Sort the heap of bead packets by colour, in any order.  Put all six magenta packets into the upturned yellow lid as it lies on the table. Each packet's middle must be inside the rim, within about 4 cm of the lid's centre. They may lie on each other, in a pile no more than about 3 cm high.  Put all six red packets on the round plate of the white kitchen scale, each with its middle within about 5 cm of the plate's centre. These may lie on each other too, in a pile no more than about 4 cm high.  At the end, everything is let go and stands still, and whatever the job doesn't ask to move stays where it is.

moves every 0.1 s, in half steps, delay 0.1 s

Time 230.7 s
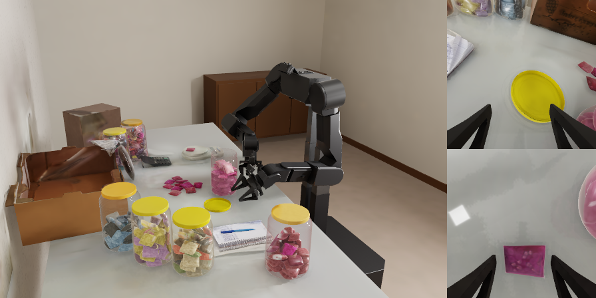C520 R532692680501589454400501501067e507646779 L518687628416547473459477588064e631680666

R406440589488510504507 L602476595491536473500
R396468605486514503500 L587474613491538473500
R393488612486514503500 L553472628489538477500
R392492614488514504500 L535476636489536477500
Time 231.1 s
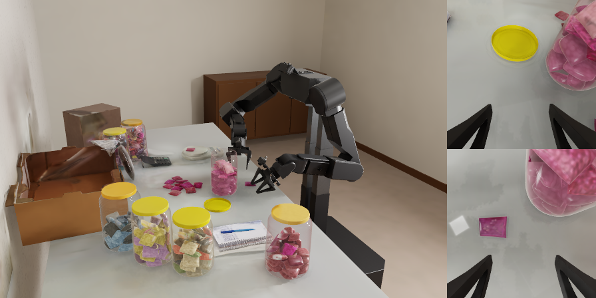C520 R513684700496582442400500507073e507633802 L538685651426566490480492598066e646676667

R386498609490518503500 L509480644493534478500
R374502605490520503500 L493480647494530481500
R359504578493522502500 L481488627497524486500
R342502555495526502500 L475494604499520491500
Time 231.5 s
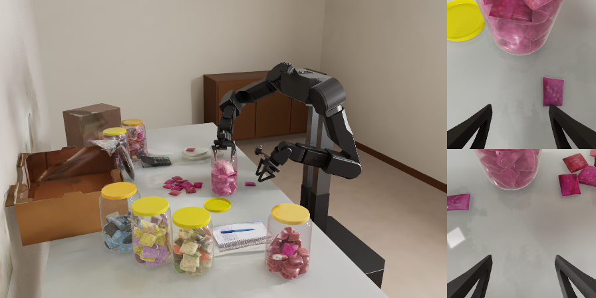C520 R491684716491577437401502516073e509624815 L538685675436577499498500600066e643677671

R343496485498526506500 L474512552499512497500e466512494
R361496438503524503500 L476530525e479508475
R403492375501516498500 L487528506
R423490361503514497500 L499516504
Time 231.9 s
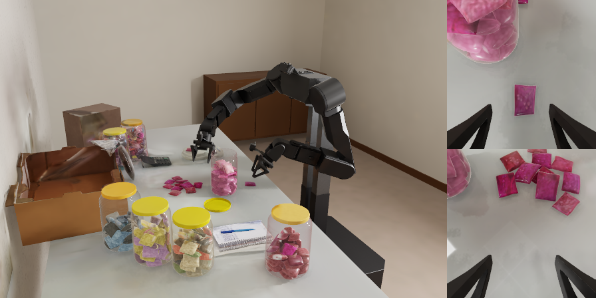C520 R468684703481578441405499530073e502624802 L535687679436577500500500600066e639678673

R436492360505512498500 L500504506
R435496363508512496500 L500502506e494502475
R439498365508512496500 L500502506e493502472
R440502367508514496500 L498502506
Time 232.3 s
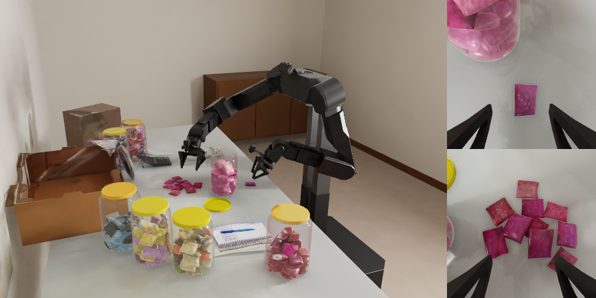C520 R457682676478581446407500537073e495627775 L535687679436577500501500600066e639678671

R448512392508512496500
R454518411508510496500
R466530453506508496500
R477536477503506497500
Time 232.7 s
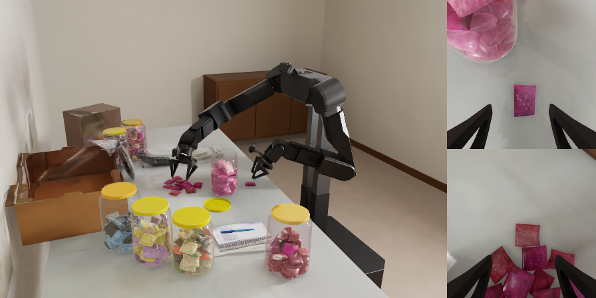C520 R451685660477583449409500541073e493625756 L535688680436577501502500600066e639678669

R486526497 Le495500483
R493514502 Le497500484
R504502495
R505500491
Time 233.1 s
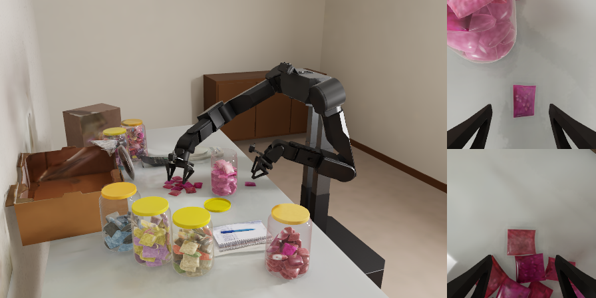C520 R448688661476584451410500543073e494625751 L535688680436577501502500600066e638678668

R505500491
R505500491
R505498493
R501498496
hold
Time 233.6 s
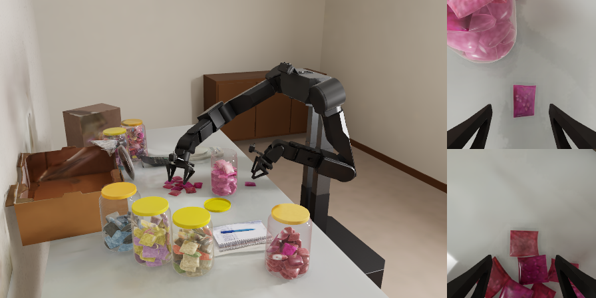C520 R449688660477584451410500543073e494625749 L535688680436577501502500600066e638678668

hold
R496512494 L497514503
R491526488 L493528506
R489534490 L495536507
R487536495 L495536507499502497500
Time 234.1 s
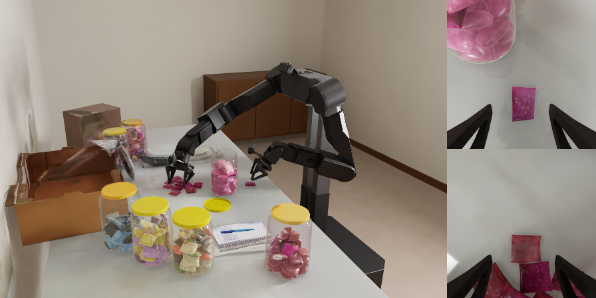C520 R449692657478583449409501542073e495626746 L533692681436577501502500600066e638678668

R487532502 L494530504
R490530505 L495526502
R492526504 L496522501e497500486
R495526502 L496518499e495500483
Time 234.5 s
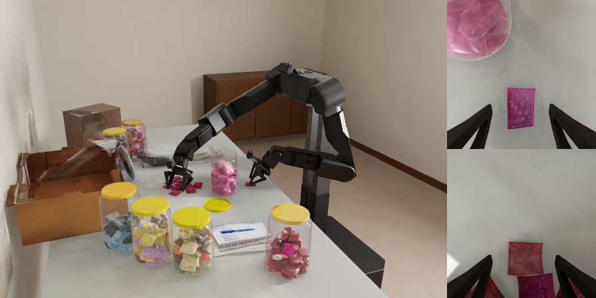C520 R447697656478583449409502542073e496626741 L532697681437577501502500600066e638678667

R497524503 L496514499
R498522506 L495512496
R498518506 L497510497
R500516506 L497506497
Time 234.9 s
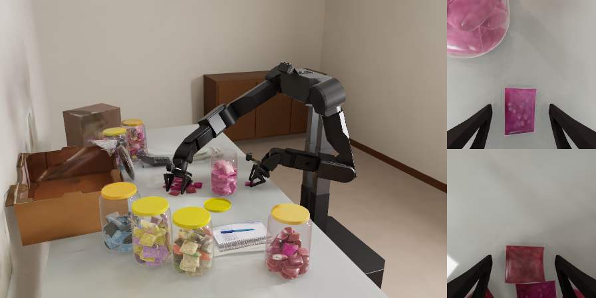C520 R446699656478583449410502543073e497626738 L532699682437578502502500600066e638679666

R501514504 L499504497
R502512505 L499504496
R502510505 L499502496
R501508503 L499502496
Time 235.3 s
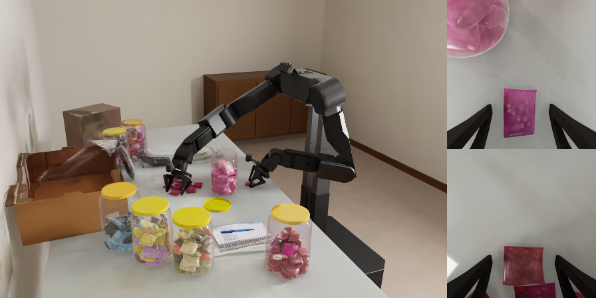C520 R446699655477583449410501543073e497626737 L532700682437578502502500600066e638679666

R501508503 L499504496
R502510505 L499504496
R503508503 L499506496
R501508503 L499508496
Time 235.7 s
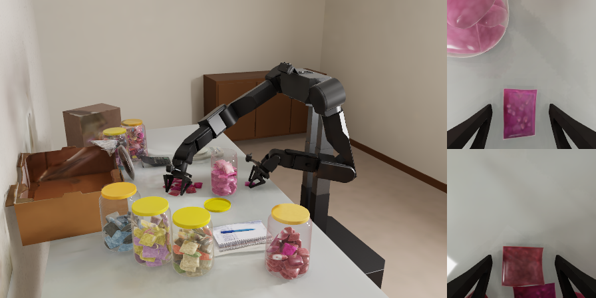C520 R446699656477583450410501543073e497626737 L531700682436577502503500600066e638679666

R503508503 L501510496
R503510503 L501512496
R504508501502500501492 L501512496499500497492
R503508503502500501492 L503512497499500497492
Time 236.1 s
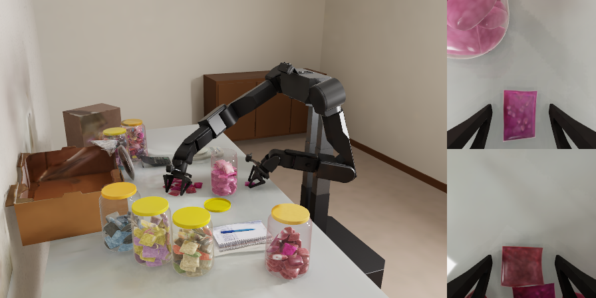C520 R446700656477583450409500543071e497626737 L531700681436577501502500600063e638679666

R506508500500500500485 L503510497499500497485
R504506499501500498485 L504510499499502497485
R503508503501500498485 L504510499499502497485
R503506503500500500485 L503510497499500496485
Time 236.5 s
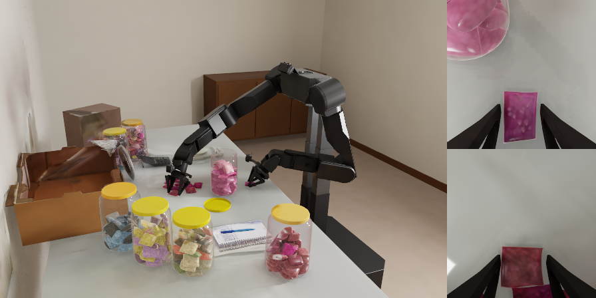C520 R446700656476583450410500543049e497626737 L531700682435576502503500600041e637679665

R504506501501500498485 L506510496499500496485
R500500500500500500485 L500500500500500500485
R500500500500500500485 L500500500500500500485
R503500499500500500492 L500500500500500500492
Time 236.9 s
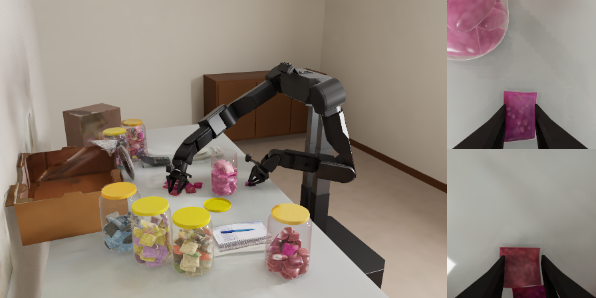C520 R446700656477583450409500543041e497626737 L531700682436577502503500600031e637679665

R501500498500500500492 L500500500500500500492
R500500500500500500492 L500500500500500500492
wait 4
R501466498 L500476500
R501432498 L500450500
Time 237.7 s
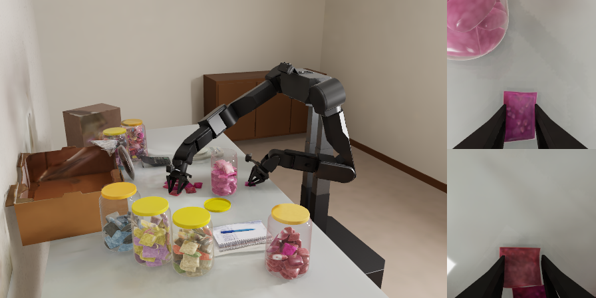C520 R448698656477585453410499543041e496626742 L532699681438579502503500600031e636679664

R499406538495508502490 L499418480500502506490
R489396583493522502490 L490390462501504515490
R496418622493528502490 L490410416499508521490
R514450631493530502490 L494440376497510525490
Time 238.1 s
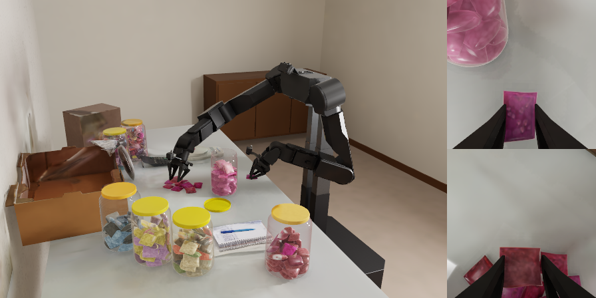C520 R445684674467584458420498559041e494627761 L532686676434574512512495599031e637676653

R534476629494530498490 L505474346491508520490
R528476634496532499490 L505480353493510519490
R514468637495534502490 L491486361495512515490
R508466641496534505490 L477494358494512511490
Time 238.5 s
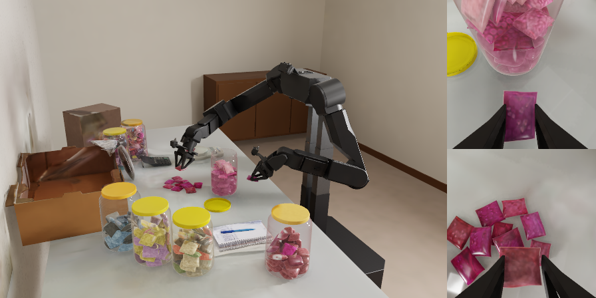C520 R449682697460585465435500576041e497630783 L532683655428566520523496597031e639668632

R511472645499534504490 L445494371493514506490
R513474645497536501490 L423496385492514499490
R511472645497536503490 L397494414493514495490
R511474645499536502490 L390496439491514488490
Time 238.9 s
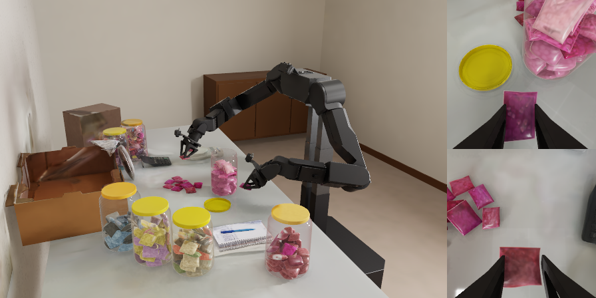C520 R451679729450584479461500592041e506629806 L516681634431567527537500593030e625659612

R510474646499536502490 L389506472493516485490
R510474646497538501490 L385504482494516487490
R512476649499538502490 L398510493498512489490
R510478648499538502490 L408516501498510489490
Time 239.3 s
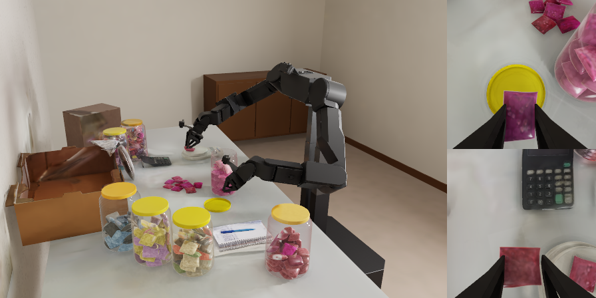C520 R454677757447584493486500599041e516626822 L496681628440575529546502589030e603655606

R508482635499534502490 L431524502499510491490
R507484628501532503490 L444532503499508491490
R505494602499526502490 L467538503498504495490
R503502584499522502490 L483542511
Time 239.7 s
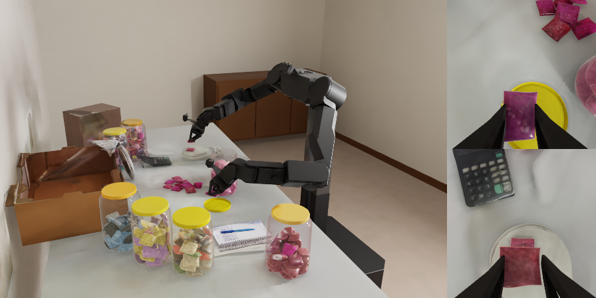C520 R456678778446584503506501600041e524623831 L487686626444577531550501587030e591653606

R500520551500514500490 L497540514
R497530531502506501490 L500538517
R496532518 L501534520
R497530509 L501530520
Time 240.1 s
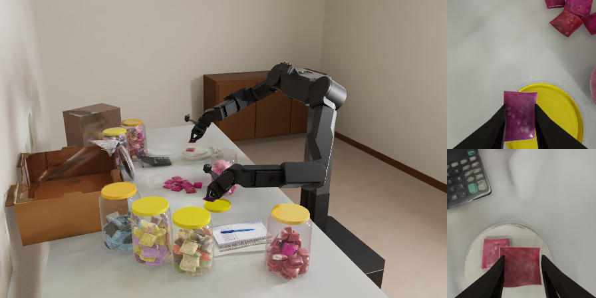C520 R456682783445583506509499600041e528624834 L486691626444577530550502587030e589653607

R497524501 L499524519
R497520503 L499522519
R496516505 L499520519
R495512502 L499518519
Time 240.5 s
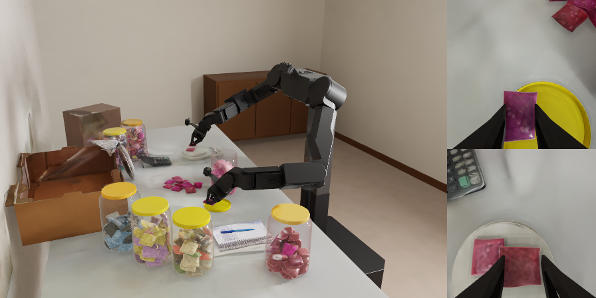C520 R456687783446584506509499600041e528626833 L486694626444577530550501587030e589653607

R495508502 L500516517
R495506502 L501516520
R497504503 L501512522
L501510522
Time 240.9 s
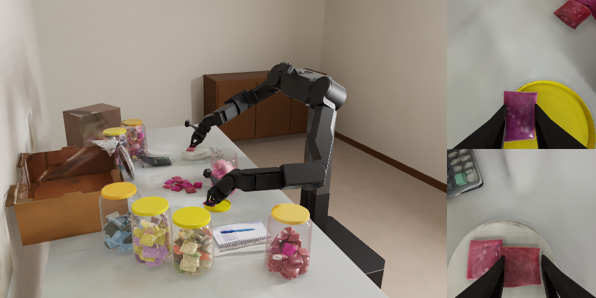C520 R456689783446584506509499600041e528627832 L486695626445578530549501587030e589654607

L499508521
R497498503 L499508519
R497496503 L499508519
R497498501 L500504517
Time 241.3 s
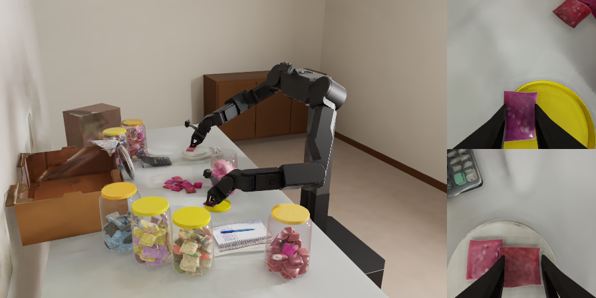C520 R456689783446584505510500599041e528627832 L486696627445578531550501587030e589654608

L499502508
L499498504
hold
hold
R498498499500502500514 L499498502500500500522
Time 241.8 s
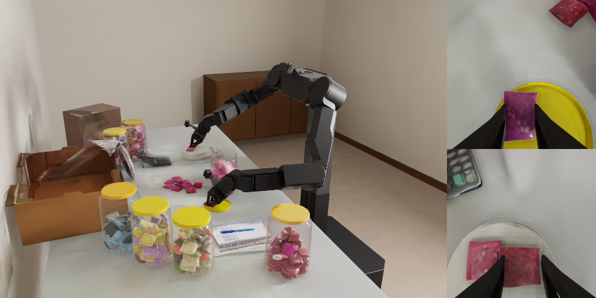C520 R456689783446584505510500599041e528627832 L486697628445578531550501586030e589654608

R498498499500500500513 L499498502500500500522
R499498497500500500510 L497498501502500501517
hold
hold
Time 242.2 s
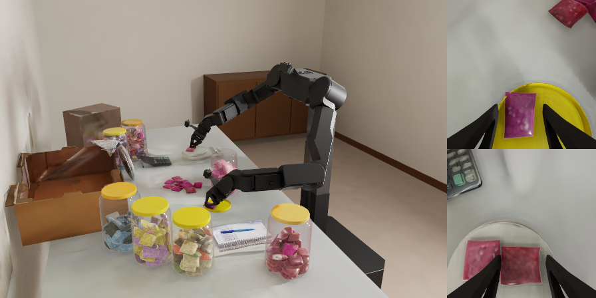C520 R456689783446584506511500599052e528627832 L486697628445578531551501586051e589655609

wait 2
R498472499 L501478498
R498444499 L501458498
R493416461499480504517 L505424493501500504513
R495408432501462504517 L513406481499498504513
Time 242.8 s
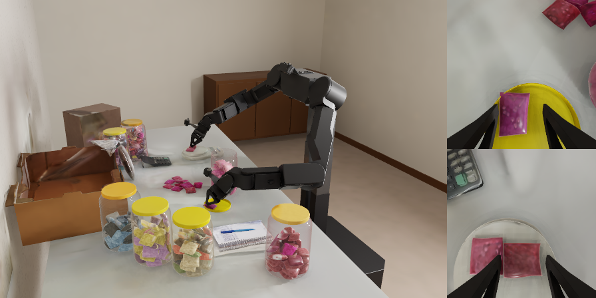C520 R457681778449586501504501600062e526624832 L488691632449579534552498585059e591654607

R500440396502446505510 L530418460497498508508
R504476374501436503500 L543442446497496508500
R511504366503434499500 L546468449
R507508358501436498500 L539482463
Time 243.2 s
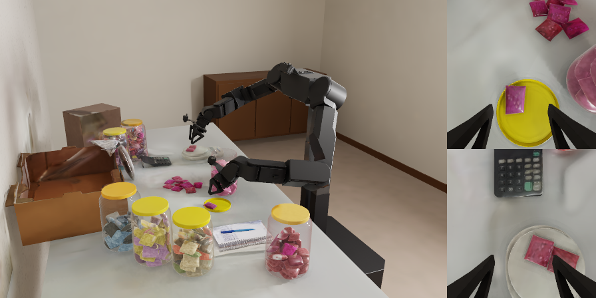C520 R458675756451585480464501593067e520621828 L494682626447578533552499586063e594652605

R503510365501438496500 L517482476
R495510373504440499500 L506484479
R495512373504440501500 L503488480
R497512369504438499500 L505488481
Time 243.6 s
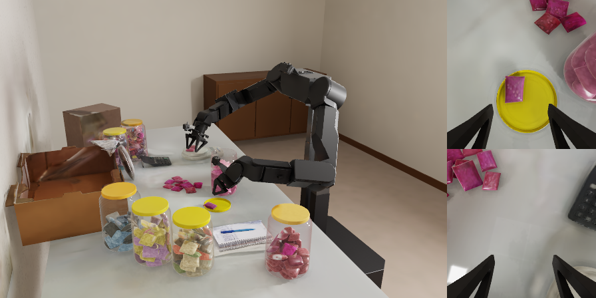C520 R462678723471586459421502561067e508624812 L496681626447578533552499586063e598652603

R495512373506440500500 L503488480
R489512373506442502500 L503488480
R489514373506442502500 L504492484
R488518374506442500500 L503496492
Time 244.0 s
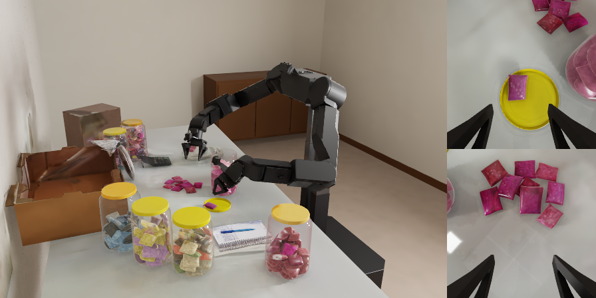C520 R465680696493587451401502517067e497623789 L496680624446578532551500586063e598651603

R485518377506446502500
R480520380508448503500
R481526400508458503500
R477528417508470503500
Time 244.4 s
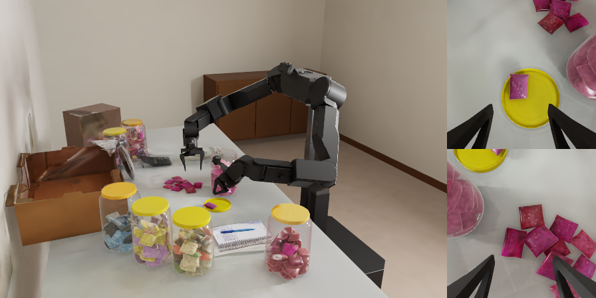C520 R467682670512587453403501477067e491620763 L496680623446578532551500586063e598651603

R480536463508488503500
R478542490508504503500
R485528512504504501500
R490516511
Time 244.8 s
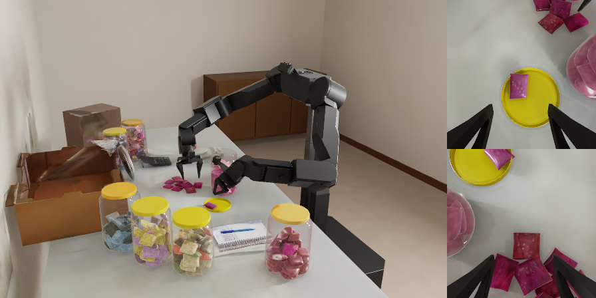C520 R464687666512588455403500475067e491617749 L496680623446578532551500586063e598651603

R499508504
R501506503
R501506504
R501506504
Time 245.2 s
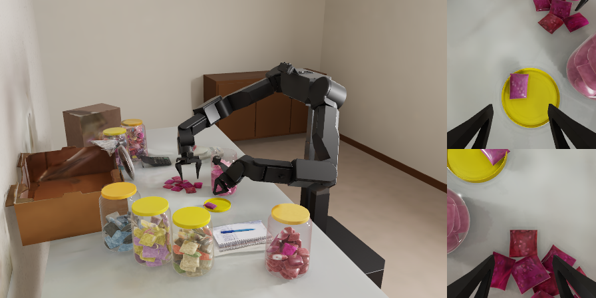C520 R464687666512588454403500475067e491617749 L496680623446578532551500586063e598651603

R501506504
R501504503
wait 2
R503516492500500500496
R504532484
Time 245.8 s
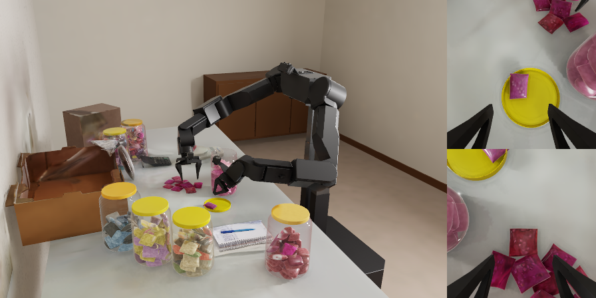C520 R463688666511588455403499475067e491618748 L496680623446578532551500586063e599651603

R507538481
R508538484
R503532492
R499530496
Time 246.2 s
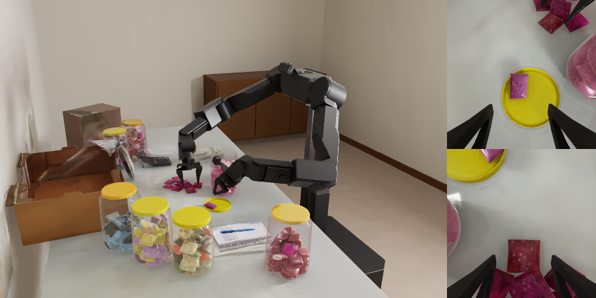C520 R464694662512588455403500475064e493619742 L496680623446578532551500586063e599651603

R501526498
R503524497
R503518499
R503516499
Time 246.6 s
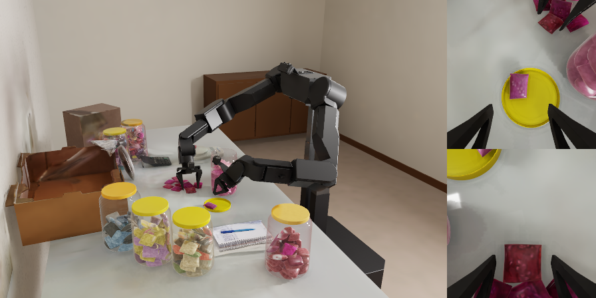C520 R464698662511588455403500475064e494619738 L496680623446578532551500586063e599651603

R503514499
R503512499
R504510501
R502510501
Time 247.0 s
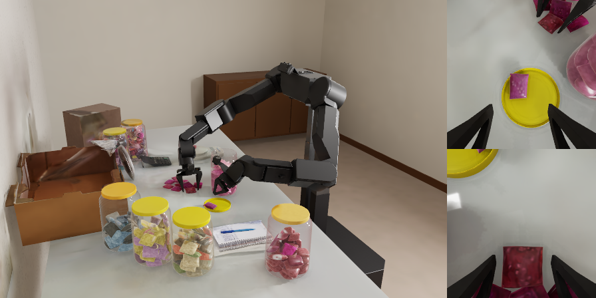C520 R464699661511588455403500475064e495620736 L496680623446578532551500586063e599651603

R502508501
R502506501
R504506499
R504508499
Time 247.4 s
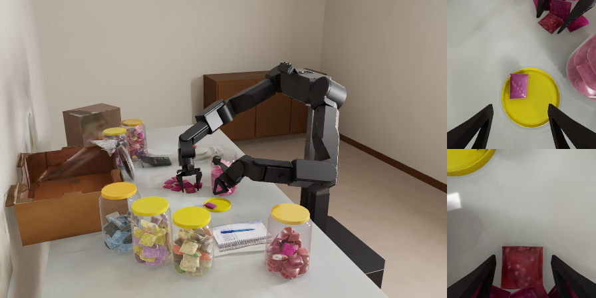C520 R464700662511589455403500475064e495620736 L496680623446578532551500586063e599651603

R504508499501500498492
R503506499503500499492
R504506499502500501485
R506506500502498501485
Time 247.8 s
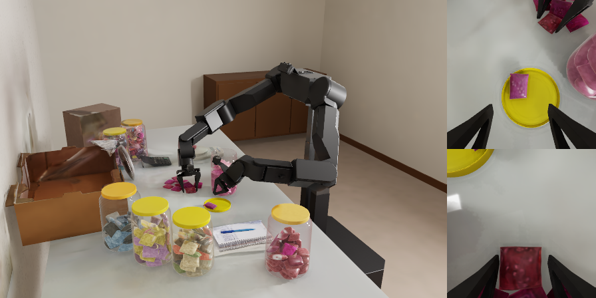C520 R464700661511588455403500476048e495620735 L496680623446578532551500586063e599651603

R508508503501498498485
R503508503501500498485
R504506501502500501485
R504506501502500501485
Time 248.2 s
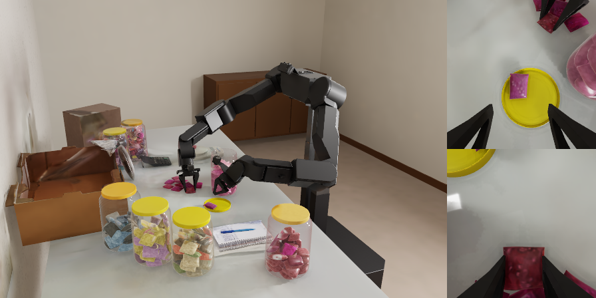C520 R464700661511588455403500475039e495619735 L496680623446578532551500586063e599651603

R506506502501500498492
R503506503501502498492
R504506501501502498492
R506506502
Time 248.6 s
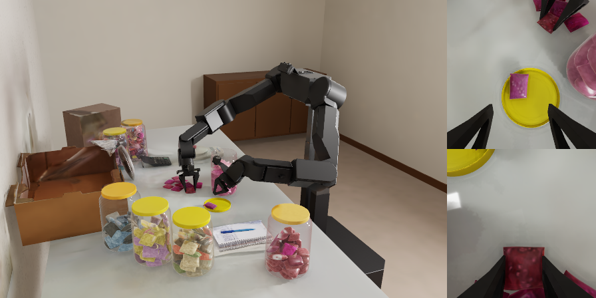C520 R464700661511589456403500475039e495619735 L496680623446578532551500586063e599651603

R506506502
R506506502
R505508504
R505506504
R505508504
R505508504
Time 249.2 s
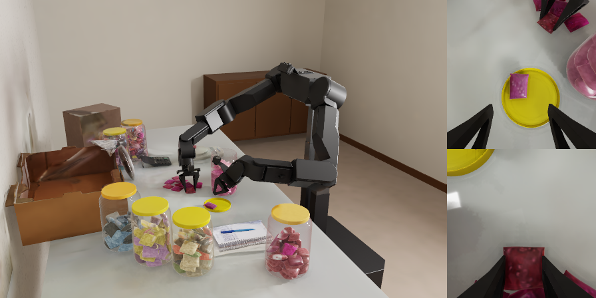C520 R464700661511589456403500475039e495620736 L496680623446578532551500586063e599651603

R503508503
R503506503
R506506502
R504506501
R505508504
R503472503
R506436502
R497406537494518500490
R481386570490536503490
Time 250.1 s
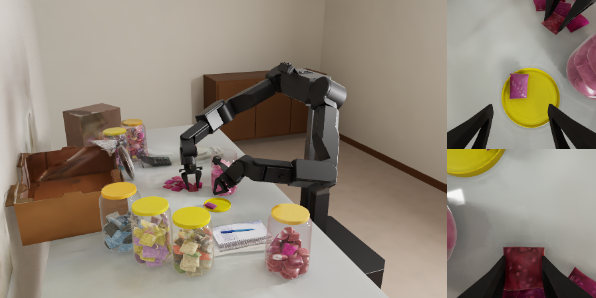C520 R464692666507591459401501486039e494622751 L496680623446578532551500586063e599651603

R493410612490548503490
R508436624490558503490
R519448628491560501490
R518450632490560503490
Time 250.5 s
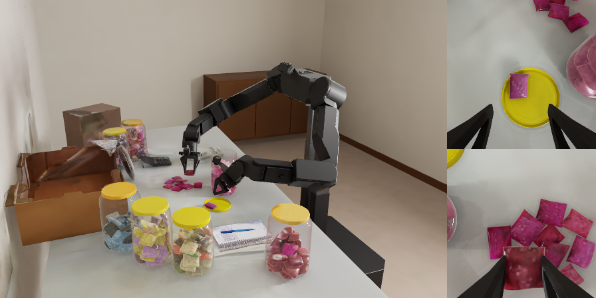C520 R463686688490591460403501525039e495627778 L496680623446578532551500586063e599651603

R508450629492558505490
R503452620493558506490
R501454620493558506490
R498456627495560507490
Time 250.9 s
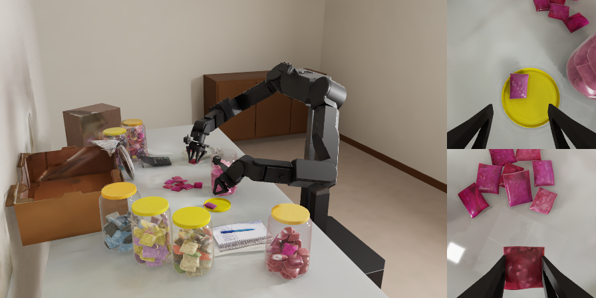C520 R464682714473590467425502566039e505631802 L496680623446578532551500586063e599651603

R495458630497562508490
R494458628497560508490
R492460627498560506490
R490462633498562506490
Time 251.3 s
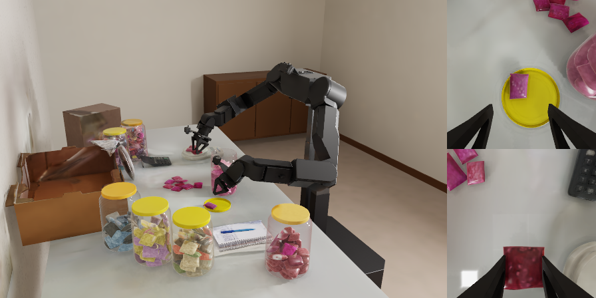C520 R465679744460591486468501595039e514630817 L496680623446578532551500586063e599651603

R489466624499558508490
R490472615499554508490
R487482593500544506490
R488490581500536506490
